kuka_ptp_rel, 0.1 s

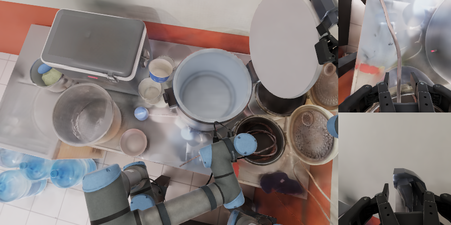R joints 78 -80 76 -178 -46 5, 699 -126 735, 85 53 3, 53 -84 -8, 52. L joints 33 -89 108 -109 -90 -166, 371 -29 211, 0 0 -100, 95 30 0, 41. Camera 278 159 1224, 19 13 -97, 25 -96 -8

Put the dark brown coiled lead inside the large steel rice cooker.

L: PTP_REL {A1 0.02, A2 0.23, A3 0.36, A4 -0.62, A5 0.00, A6 0.09}
L: GRIP(36.3)
